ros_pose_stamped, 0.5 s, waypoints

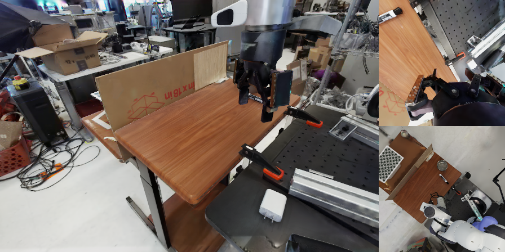R 358 126 114, -6 1 -100, -89 45 6, 87. Camera 185 460 326, 63 -53 -57, -67 -74 -5
pose: {position: {x: 0.3576, y: 0.1260, z: 0.1138}, orientation: {x: 0.524, y: -0.851, z: -0.021, w: 0.023}}
gripper: {position: 0.0870}

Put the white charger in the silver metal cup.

pose: {position: {x: 0.2382, y: 0.2170, z: 0.0383}, orientation: {x: 0.786, y: -0.619, z: -0.001, w: 0.000}}
